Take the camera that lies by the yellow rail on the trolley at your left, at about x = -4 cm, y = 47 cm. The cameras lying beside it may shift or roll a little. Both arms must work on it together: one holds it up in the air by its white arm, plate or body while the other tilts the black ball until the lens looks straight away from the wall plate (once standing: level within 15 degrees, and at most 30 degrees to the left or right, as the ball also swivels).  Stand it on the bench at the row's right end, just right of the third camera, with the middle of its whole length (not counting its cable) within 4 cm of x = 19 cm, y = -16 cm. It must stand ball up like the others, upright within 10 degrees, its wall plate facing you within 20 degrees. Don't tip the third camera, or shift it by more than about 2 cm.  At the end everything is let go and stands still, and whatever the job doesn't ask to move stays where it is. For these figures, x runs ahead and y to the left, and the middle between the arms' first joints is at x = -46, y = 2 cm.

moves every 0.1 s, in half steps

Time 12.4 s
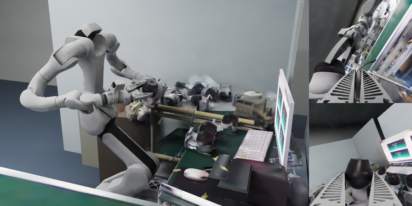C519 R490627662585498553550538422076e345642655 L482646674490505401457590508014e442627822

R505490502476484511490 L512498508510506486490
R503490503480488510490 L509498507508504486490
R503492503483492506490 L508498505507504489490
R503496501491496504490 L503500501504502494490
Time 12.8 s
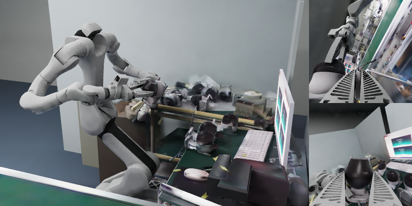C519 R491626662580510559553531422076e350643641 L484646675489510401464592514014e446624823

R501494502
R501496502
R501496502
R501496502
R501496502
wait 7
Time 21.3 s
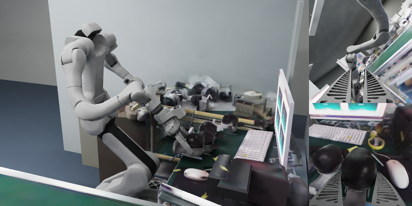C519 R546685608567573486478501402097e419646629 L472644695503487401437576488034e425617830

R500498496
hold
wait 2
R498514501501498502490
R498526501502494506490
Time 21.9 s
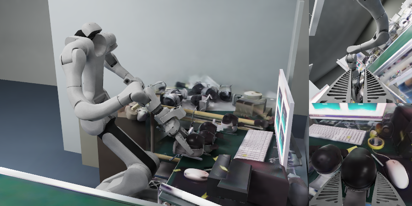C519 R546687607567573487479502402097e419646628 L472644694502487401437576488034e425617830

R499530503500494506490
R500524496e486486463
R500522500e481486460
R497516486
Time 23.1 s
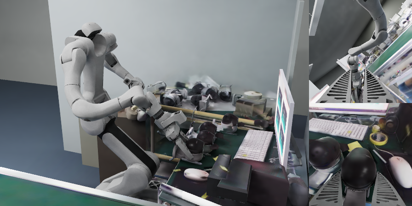C519 R546692607566575488481501402097e416644622 L472644694502487401437576488034e425617830

hold
hold
R500500500501500502515
R500500500501500502515
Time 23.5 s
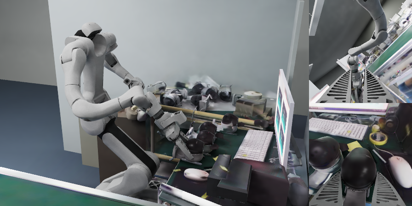C519 R546693607565575488481501402097e416644622 L472644694502487401437576488034e425617830

R500498500500500500514
hold
hold
hold
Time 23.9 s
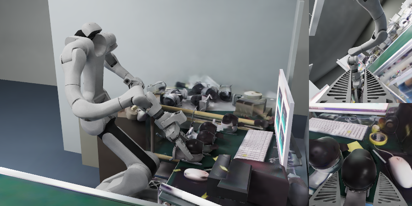C519 R546693607565575488481501402109e416644622 L472644694502487401437576488034e425617830

hold
R492490501
R482478504
R471458509500498494500e464496477
R466444511498498488500e442496466
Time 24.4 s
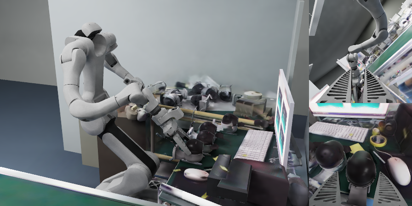C519 R543685609568573489481502402109e412644620 L472644694502487401437576488034e425617830

R464424496494502479500
R468414499494500472500
R467416508493498470500
R469418507493500470500
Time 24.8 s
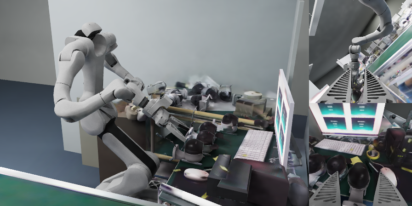C519 R537666608581557485481502402109e396644616 L472644694502487401437576488035e425617830

R474438510495500476500
R480458510496500484500
R489482506497500493500
R496496501
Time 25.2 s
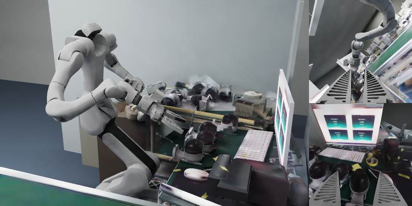C519 R534658609586548484481502402109e386644617 L472644694502487401437576488035e425617830

hold
hold
hold
hold
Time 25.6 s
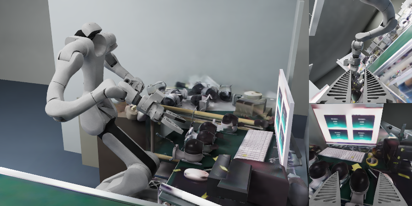C519 R534659609586548484481502402109e386644617 L472644694502487401437576488035e425617830

hold
hold
hold
hold
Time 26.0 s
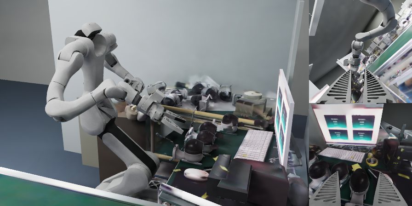C519 R534658609586548484481501402109e386644617 L472644694502487401437576488035e425617830

hold
hold
hold
hold
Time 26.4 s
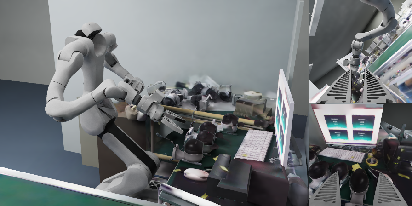C519 R534658609586548484481501402109e386644617 L472644694502487401437576488035e425617830

hold
hold
hold
hold
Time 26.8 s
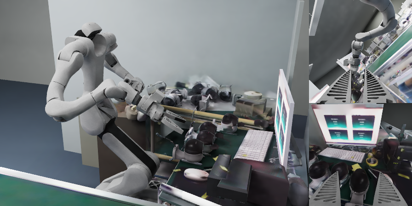C519 R534658609586548484481501402109e386644617 L472644694502487401437576488035e425617830

done
